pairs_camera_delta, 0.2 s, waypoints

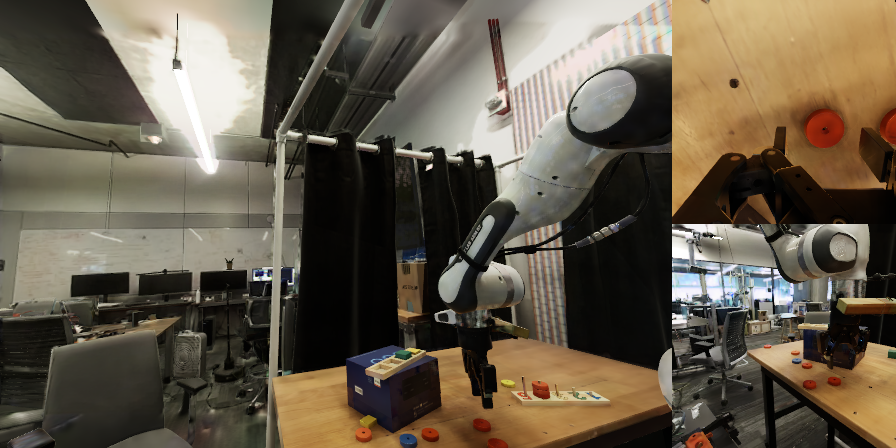R 349 416 649, 6 98 -17, -10 -16 -98, 53. Camera 389, -5 -99 15

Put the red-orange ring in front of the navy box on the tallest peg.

position x=-10 y=-3 z=-11 rotation rx=+0.4 ry=+0.6 rz=+0.6 grip=+1
